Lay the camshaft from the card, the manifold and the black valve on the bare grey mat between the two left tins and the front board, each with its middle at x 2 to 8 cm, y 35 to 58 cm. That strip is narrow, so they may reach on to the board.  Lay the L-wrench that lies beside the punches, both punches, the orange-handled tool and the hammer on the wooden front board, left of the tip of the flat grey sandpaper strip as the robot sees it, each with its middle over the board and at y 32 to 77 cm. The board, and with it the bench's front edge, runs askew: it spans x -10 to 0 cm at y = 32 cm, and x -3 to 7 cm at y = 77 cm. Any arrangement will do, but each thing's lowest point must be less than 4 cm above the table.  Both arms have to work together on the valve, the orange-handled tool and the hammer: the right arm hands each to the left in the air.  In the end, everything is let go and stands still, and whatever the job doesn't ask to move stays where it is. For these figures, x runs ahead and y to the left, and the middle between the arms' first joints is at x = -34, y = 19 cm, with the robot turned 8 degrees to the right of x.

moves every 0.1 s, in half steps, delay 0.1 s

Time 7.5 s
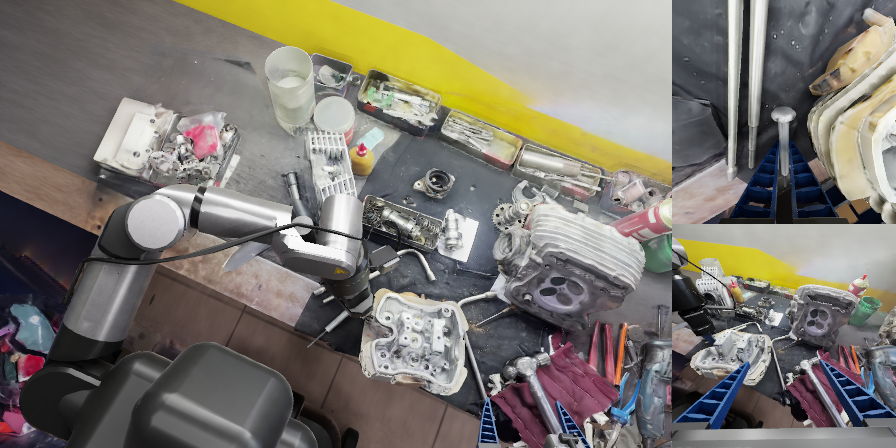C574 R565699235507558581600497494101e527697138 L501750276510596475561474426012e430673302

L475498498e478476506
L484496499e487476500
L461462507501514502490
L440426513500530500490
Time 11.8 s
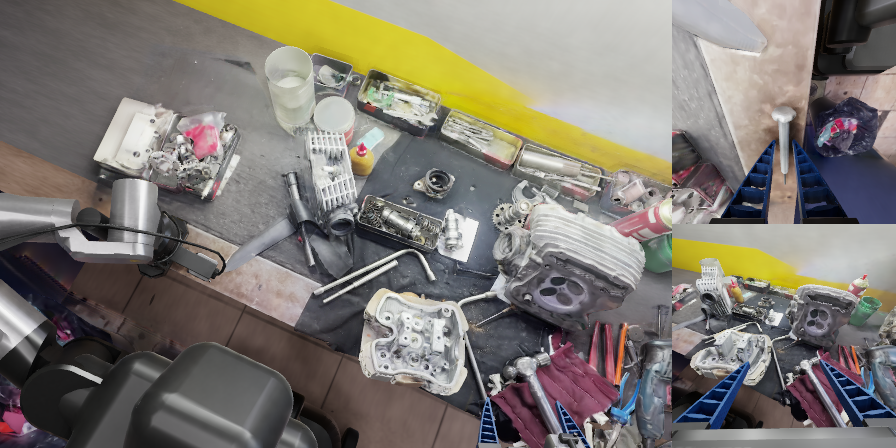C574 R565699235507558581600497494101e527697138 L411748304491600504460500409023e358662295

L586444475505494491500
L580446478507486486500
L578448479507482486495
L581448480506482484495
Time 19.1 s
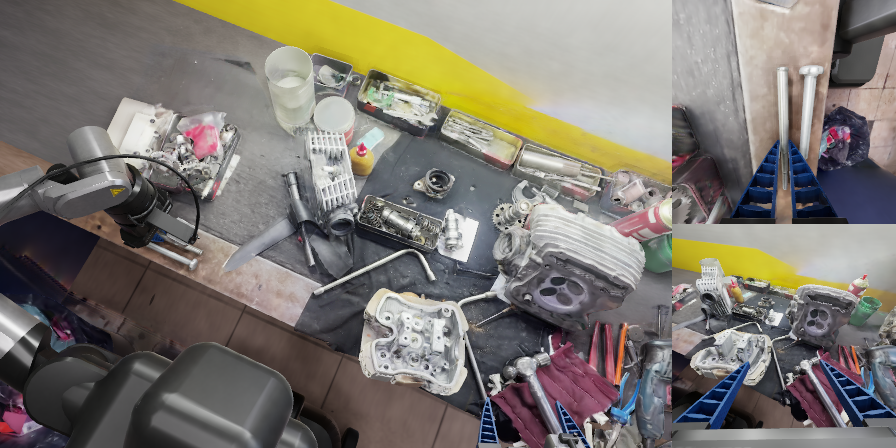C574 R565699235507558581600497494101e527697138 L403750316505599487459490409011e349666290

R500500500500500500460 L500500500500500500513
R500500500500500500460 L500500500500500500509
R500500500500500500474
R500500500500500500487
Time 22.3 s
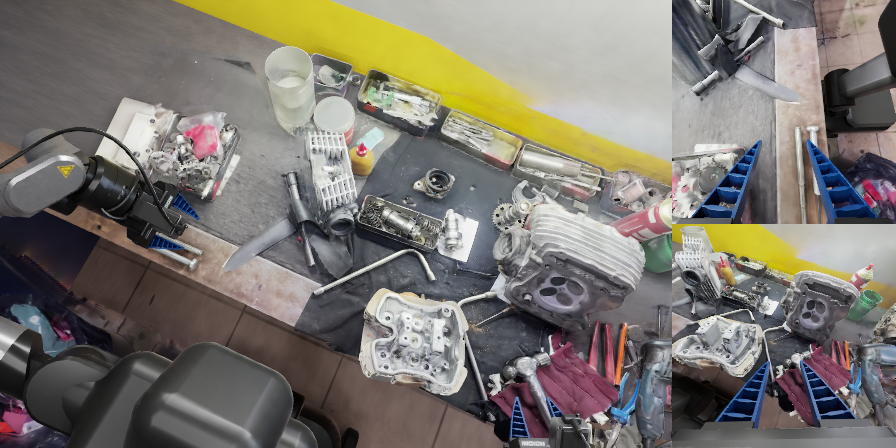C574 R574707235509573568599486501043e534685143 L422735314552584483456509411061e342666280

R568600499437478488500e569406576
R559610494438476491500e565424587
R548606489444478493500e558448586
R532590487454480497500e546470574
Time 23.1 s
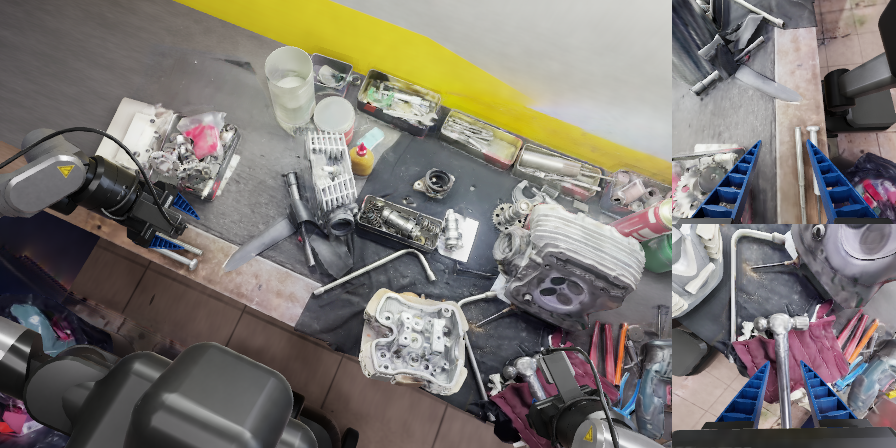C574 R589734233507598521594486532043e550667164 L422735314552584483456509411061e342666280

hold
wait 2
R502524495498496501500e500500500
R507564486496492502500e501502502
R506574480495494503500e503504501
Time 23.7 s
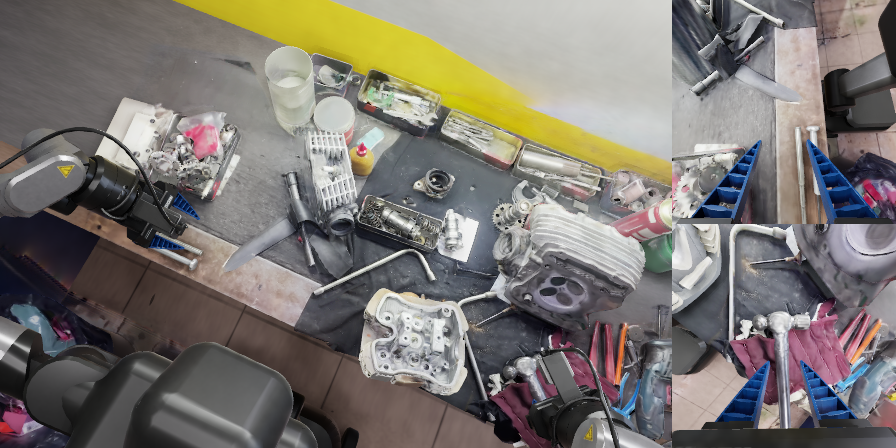C574 R590740233506598521593487535043e551667164 L422735314552584483456509411061e342666280

R499542485e500502500
R499510498
hold
hold
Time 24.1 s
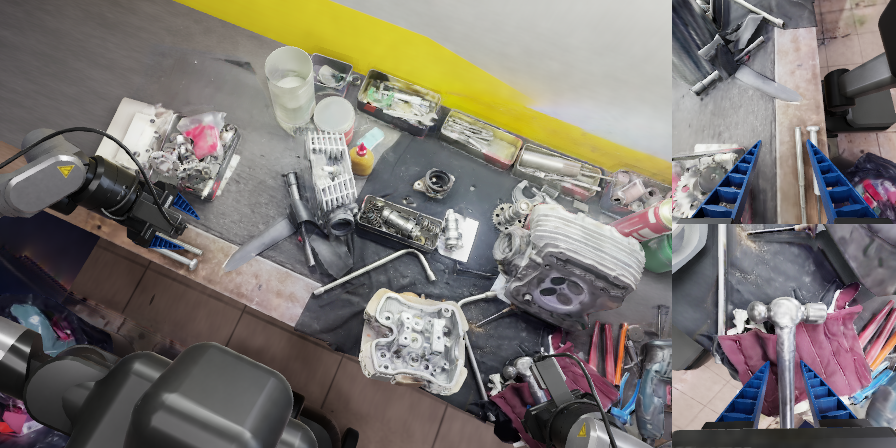C574 R590745230505598518593489536043e551667165 L422735314552584483456509411061e342666280

hold
hold
R501498502502498499460
R500500500502498499460
R500500500500500500472
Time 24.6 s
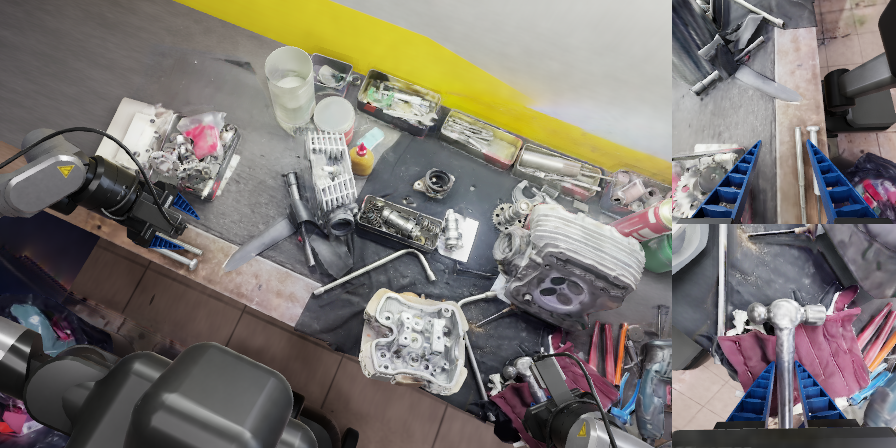C574 R591745231505598519592488537026e551667165 L422735314552584483456509411061e342666280

R500500500500500500476
R499500498500500500475
R499500498500500500475
R477472531500492500490
R456442561500482500490
R450430577514478507490
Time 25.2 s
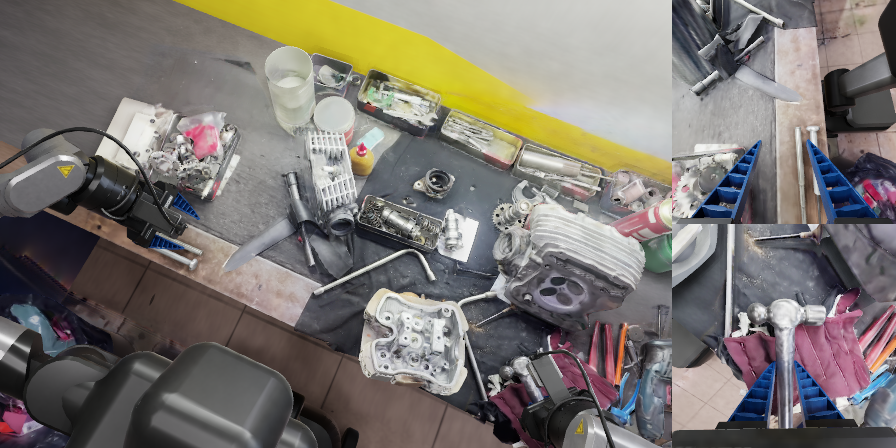C574 R586741235503598517590490542026e551667166 L422735314552584483456509411061e342666280

R453436569527484516490
R458440557528488518490
R456438558528488518490
R453434560531488519490
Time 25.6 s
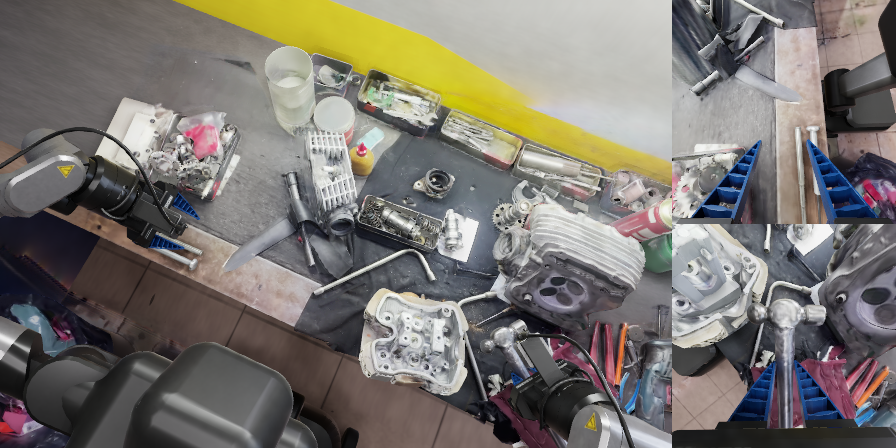C574 R575729248487593535587493550026e552667167 L422735314552584483456509411061e342666280

R452434558531488519490
R452434558531488519490
R452434558529486520490
R449436557528486518490
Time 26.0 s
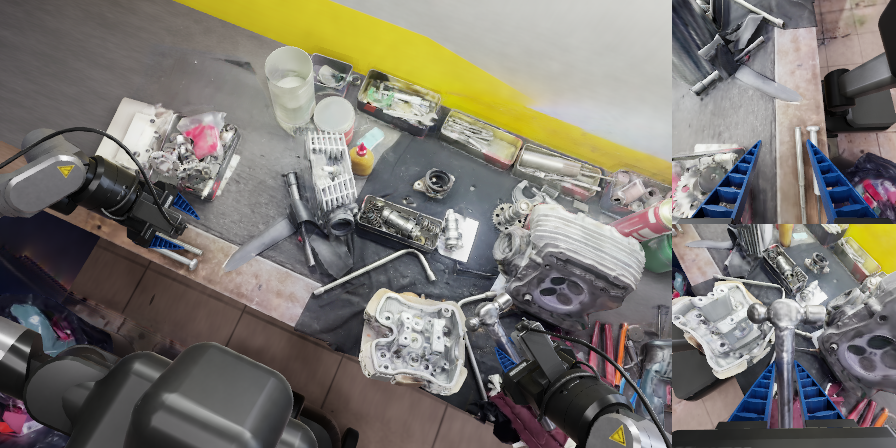C574 R564716259470581551582495557026e553668168 L422735314552584483456509411061e342666280

R448436555528488518490
R448436553529488520490
R448434553529488520490
R447434551527488520490
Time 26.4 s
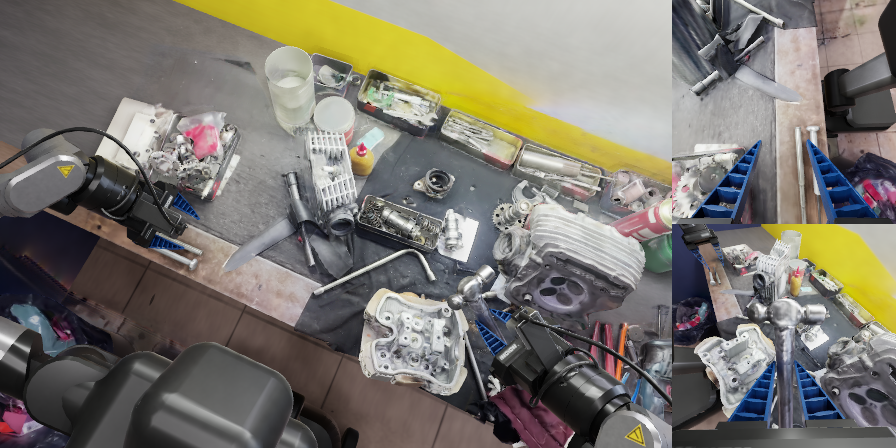C574 R553703270454564562578494563026e554668170 L422735314552584483456509411061e342666280

R444432550527486520490
R443432549529486520490
R443432549529488520490
R442434545527488520490
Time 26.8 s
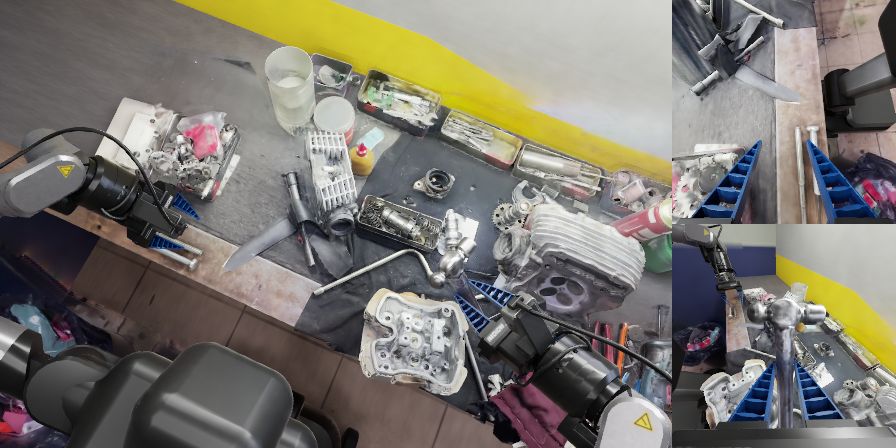C574 R541690280440542568572492569026e556668174 L422735314552584483456509411061e342666280

R441434543527486520490
R440432541527486520490
R437432540527488520490
R436432537527486520490
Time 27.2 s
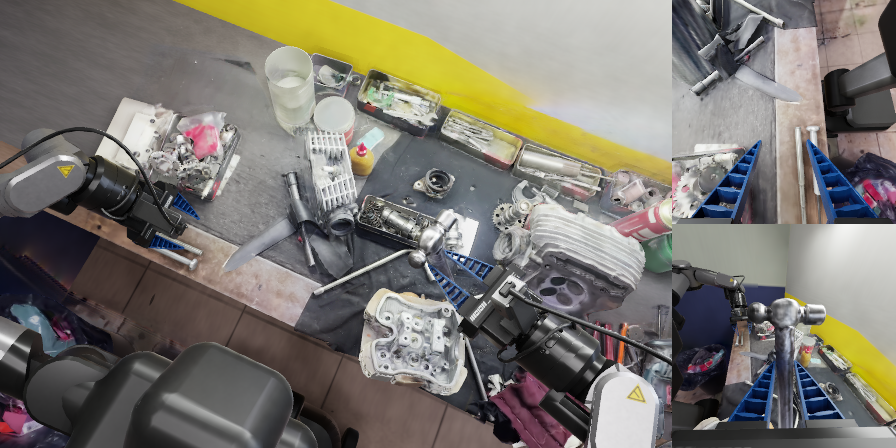C574 R529676289429519568567488573026e557667180 L422735314552584483456509411061e342666280

R436432534527486520490
R436432534527486520490
R435434531525486521490
R431432528525486521490
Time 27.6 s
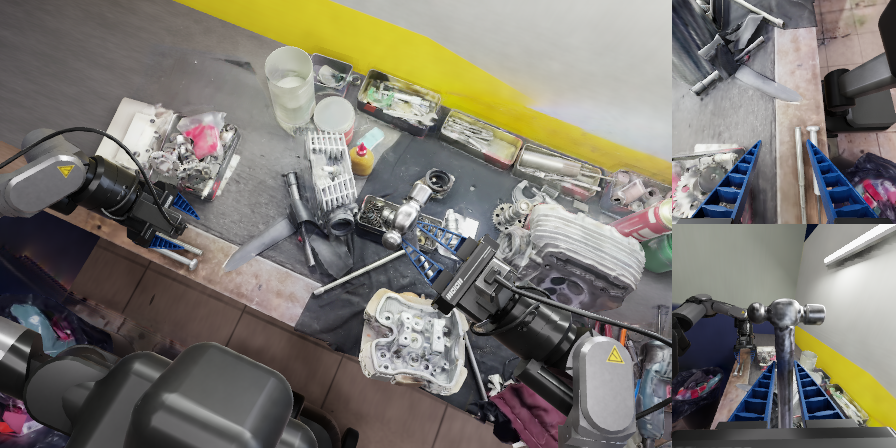C574 R516662296421494562562483577026e559666188 L422735314552584483456509411061e342666280

R430430526527486520490
R431430521527486520490
R429430518525486521490
R457458507515490513490
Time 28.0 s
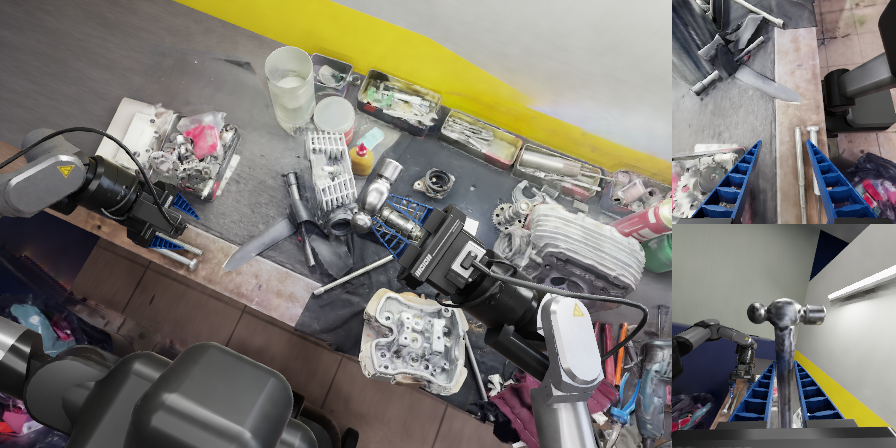C574 R502648302419471551558476578026e560665197 L422735314552584483456509411061e342666280

R484486499504496505490
R502494499
R501490497
R501490497
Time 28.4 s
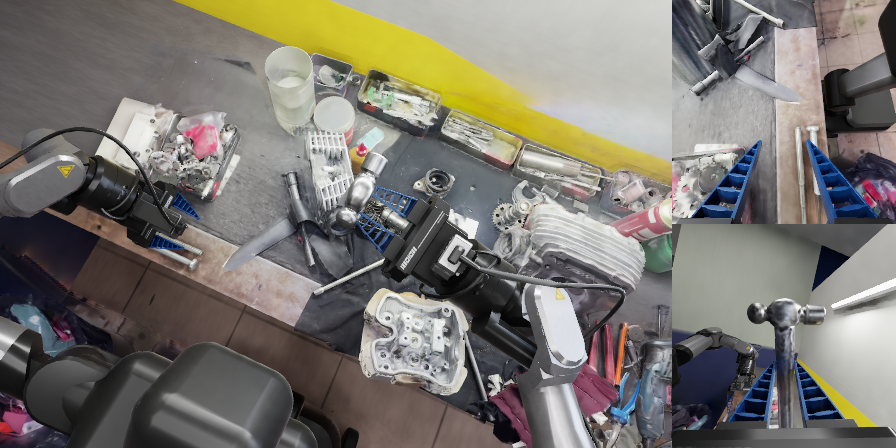C574 R500648302419469549557476579026e560666201 L422735314552584483456509411061e342666280

R501490497
R499492498
R499494498
hold
hold
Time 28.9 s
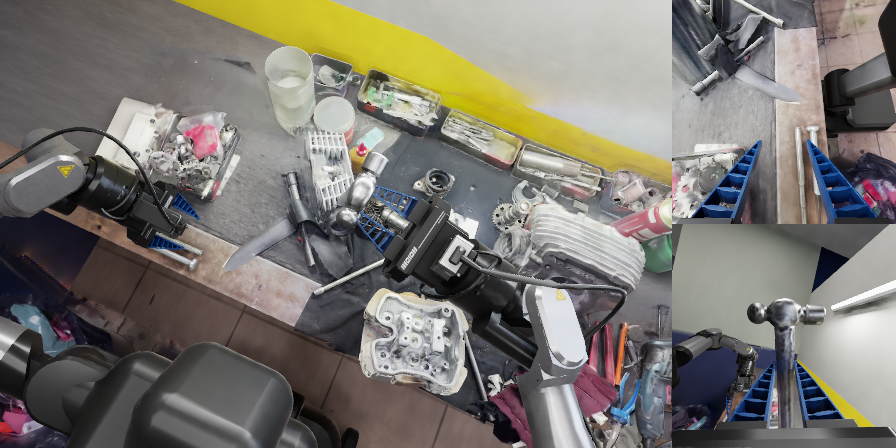C574 R500647301419469549557476579026e560665201 L422735314552584483456509411061e342666281

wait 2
L517490503502502495500e504500505
L566464509505504482500e514498520
L628424513505504464500e529498537
L677380510505506449500e542496551
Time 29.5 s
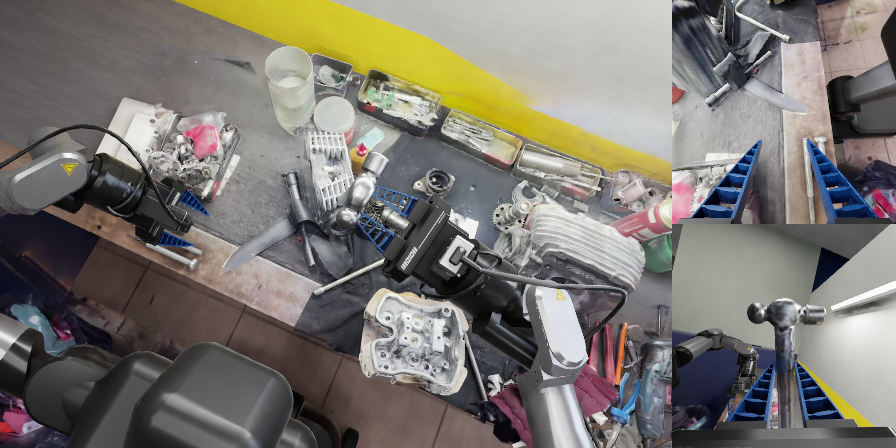C574 R500647301419468549557476579026e560665201 L436727315562576484457517411061e345665284

L702346498504506438500e553494557
L709316479500506434500e563494559
L694300462492506435500e571494557
L671294451486504438500e575492551
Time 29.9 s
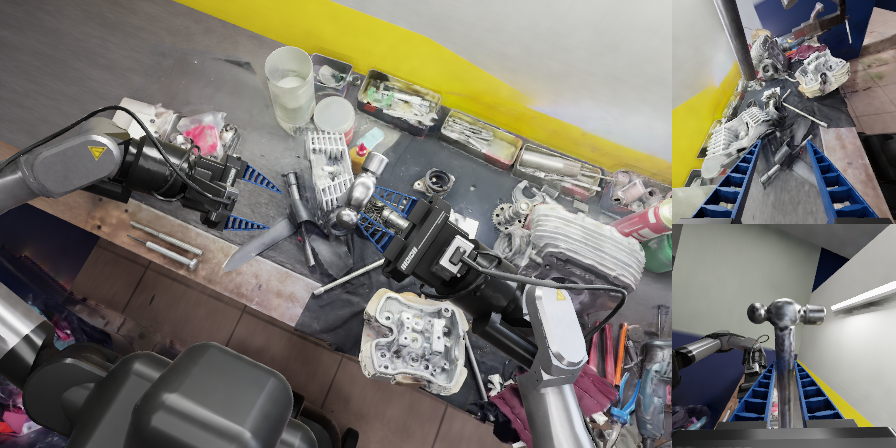C574 R500647301419468549557476579026e560665201 L478691313590539481467533412061e357664295

L639308448481502445500e570492540
L603338452481502454500e564494532
L570380461483502468500e548496522
L539428475490502483500e530496512
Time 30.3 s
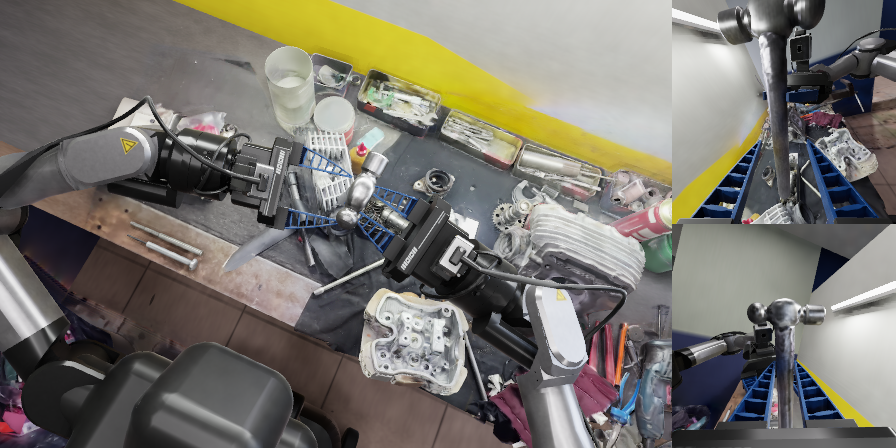C574 R500647301419468549557476579026e560665201 L501657304597505478478530407061e368663302

L515470489497500493500e512498503
L503492496
L500498496
hold
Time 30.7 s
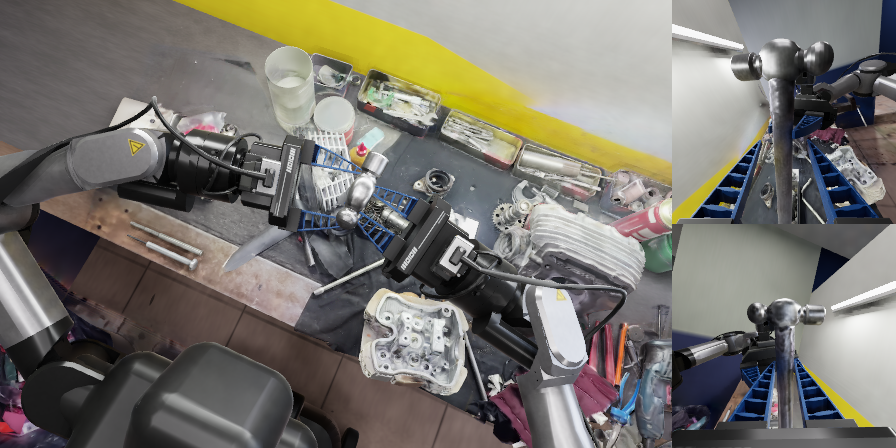C574 R500647301419468549557476579026e560665201 L503653303598501478479529407061e371663303

hold
hold
L499498498500502500460
L499498498500502500460
L500500500500500500460
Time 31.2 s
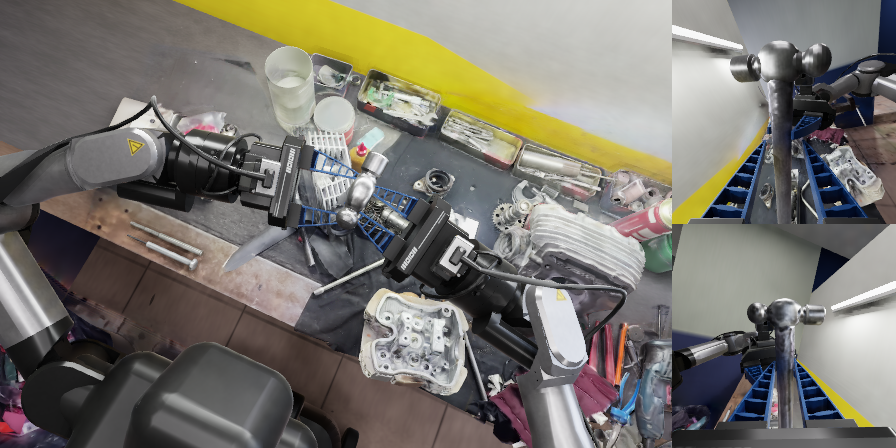C574 R500647301419468549557476579026e560665201 L503653303597501478478529407029e371663303

L500502500500500500471
L499502498500500500475
L499502498498500501475
L499502498500500500475
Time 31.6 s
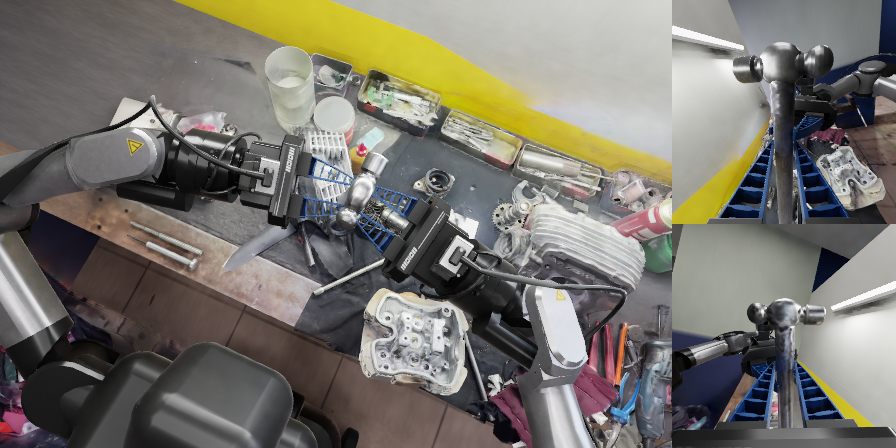C574 R500647301419468549557476579026e560665201 L503653303598501478479529407026e371663303

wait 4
R501500502500500500537
R501500502500500500537
R500504500499500498530
R498508501499498498510 L501490506
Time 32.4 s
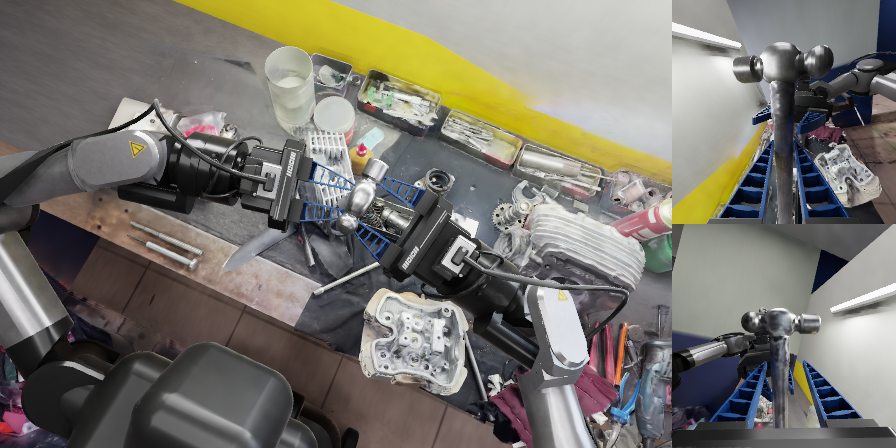C574 R500645301419468549557475578060e560665201 L503655302597502477477529407026e371663303

R498506501 L501490506
R501506502 L501492502
R500506500 L502494499
L500496500
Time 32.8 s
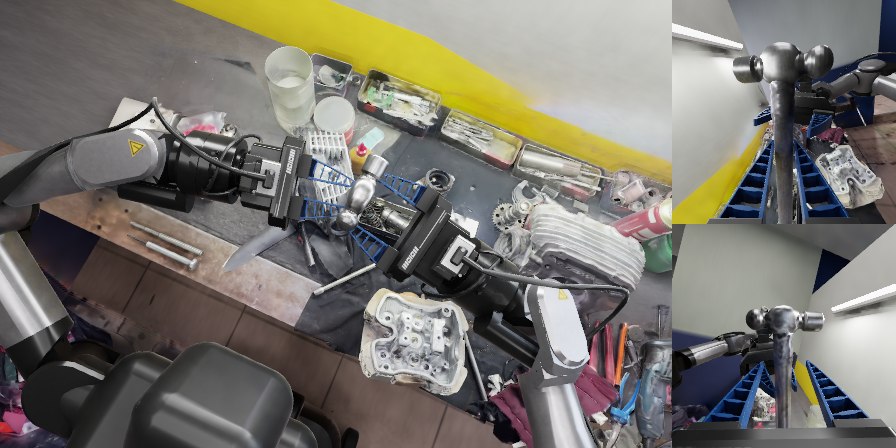C574 R500646301418468548556475579061e560665201 L503654302597501478478529407026e371663303

L500498500
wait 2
L492506511504500503490e495500498
L468526539514494507490e475504490
L434556580527486511490e450506479
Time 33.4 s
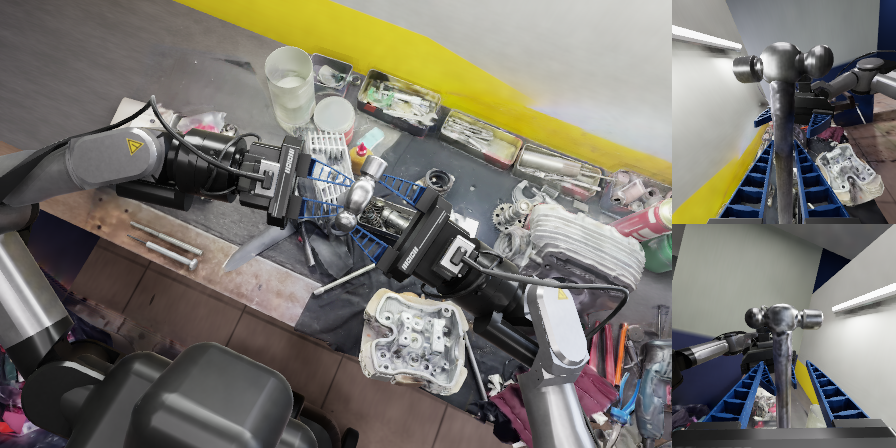C574 R500646301418468548556475579061e560665201 L500655305598504479479534408026e368663302

L395590615537480522490e428510465
L352622638543476535490e417510450
L308648647544474548490e410508434
L262668638540472561490e411502418
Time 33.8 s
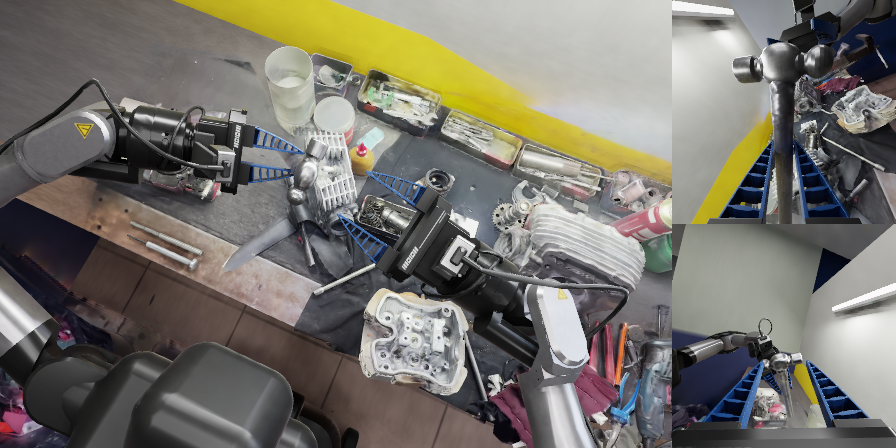C574 R500646301418468548556475579061e560665201 L471678331595531499480557421026e354665292

L216672615531472571490e417496402
L321600557514482544490e454496440
L307590531508482545490e462492434
L224610505507482567490e457484408
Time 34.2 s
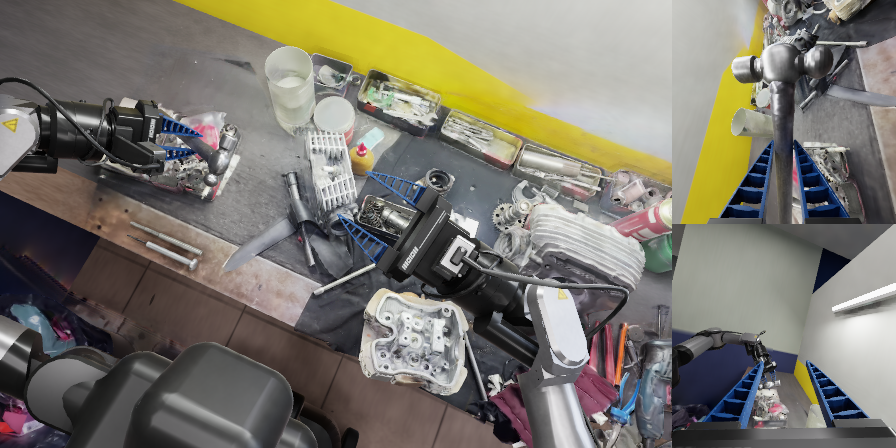C574 R500646301418468548556475579061e560665201 L427704346575564518466560428026e341664277

L287586507501480548490e472488431
L311556474494482543490e482486438
L260560440487482557490e484480424
L231554421484476560490e488478413
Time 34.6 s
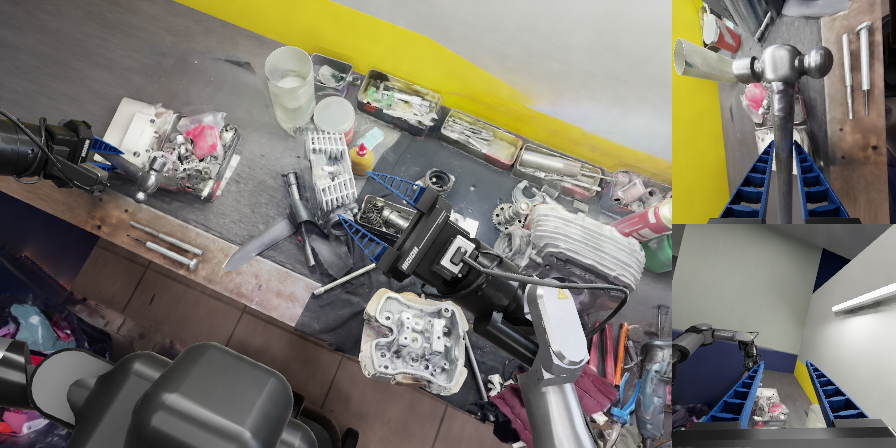C574 R500646301418468548556475579061e560665201 L373721342537589525455541420026e336661262

L312526420484482541490e496482435
L391514443487490524490e501488464
L458508476493496510490e501496488
L490506493
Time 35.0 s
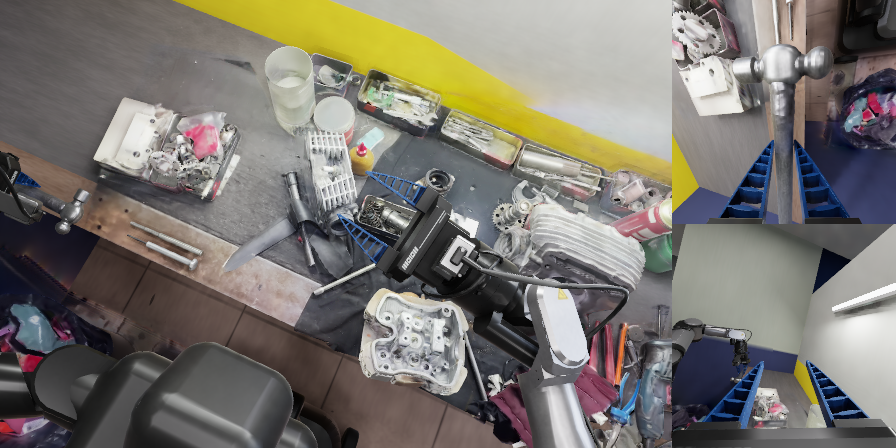C574 R500646301418468548556475579061e560665201 L348723331517596521455526414026e335658252

L497504495
L497504495
L498504496
L498504496
L498504496
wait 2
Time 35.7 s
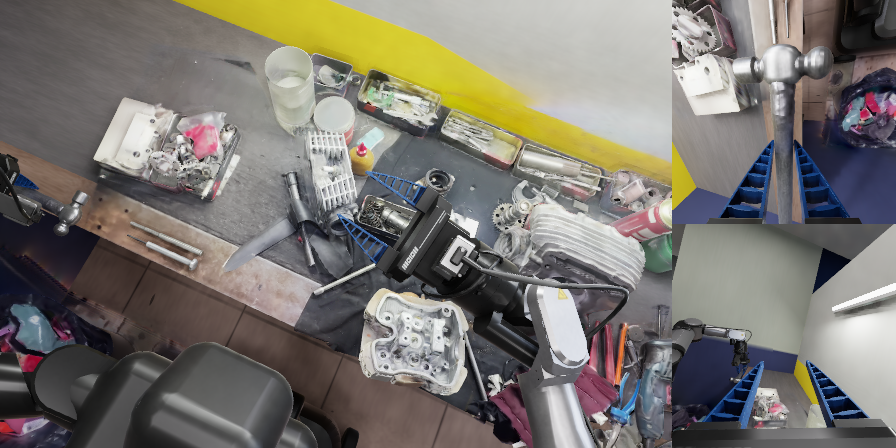C574 R500646301418468548556475579061e560665201 L348724331517597520455525414026e335658252

L499514507e501502506
L494550525501500497490e500506524
L488590541e502512543
L477616540e503516554
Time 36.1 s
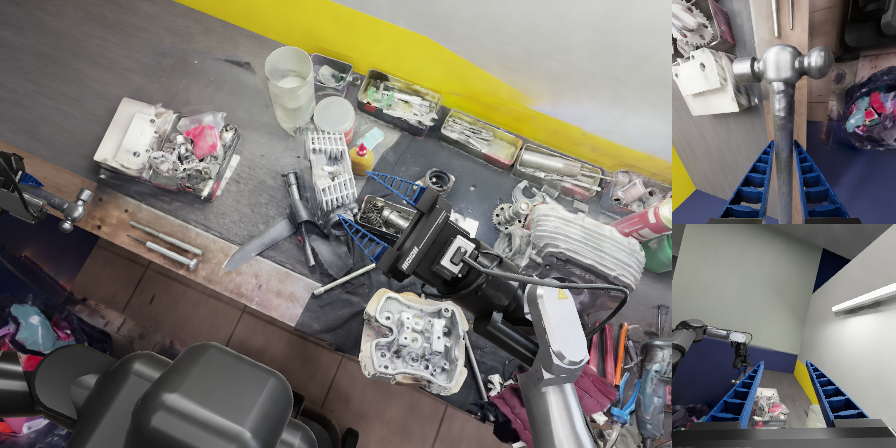C574 R500646301418468548556475579061e560665201 L346733336518596521456527415026e335659256

L472610529e504516551
L475576512497498504490e505512533
L487532501e502506514
L498506501
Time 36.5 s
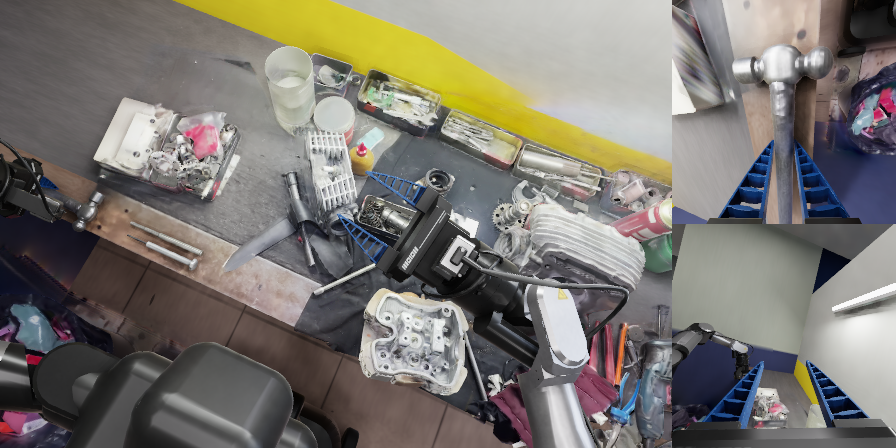C574 R500646301418468548556475579061e560665201 L342749340516597520455525414026e335662263

hold
hold
hold
R500500500500500500461 L499500503500500500514
R500500500500500500461 L500500500500500500512
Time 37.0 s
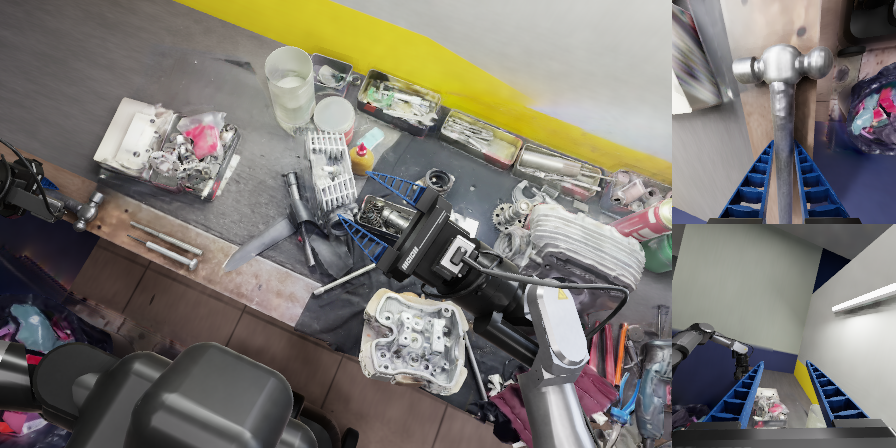C574 R500646301418468548556475579048e560665201 L342749340516597520455525414027e335662263

R500500500500500500475 L500500500500500500509
R500500500500500500494
hold
hold
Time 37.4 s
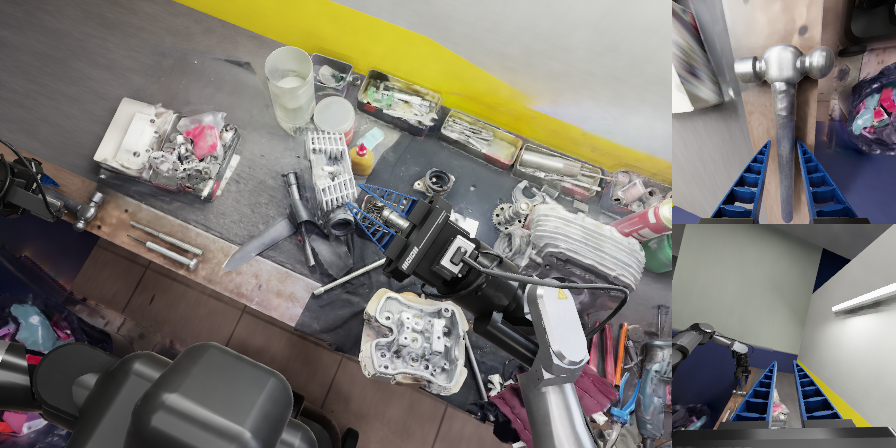C574 R500646301418468548556475579023e560665201 L342749340516597521456526414036e335661262

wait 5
L520466491
L540432481
L550418479507508486510
L550424474510514475510
L547430469511512473506
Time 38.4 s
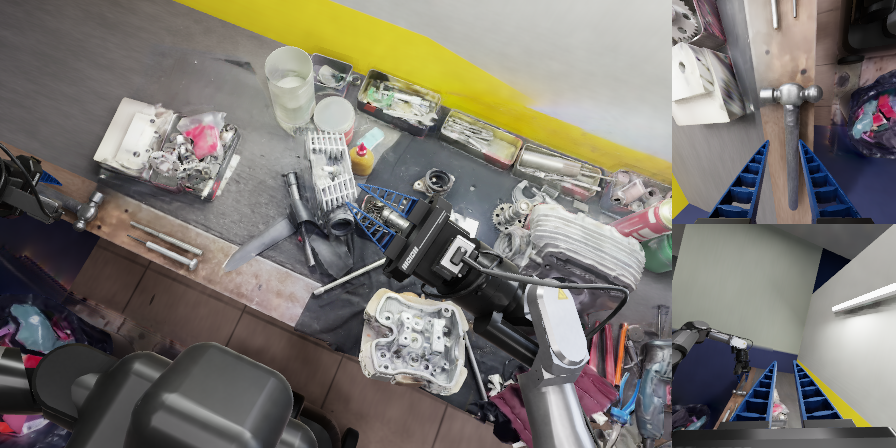C574 R500646301418468548556475579023e560665201 L351735335526594522454532417045e334660255

L551430467511512471500
L550432461509512472500
L549436459510514473500
L529464477506508484500
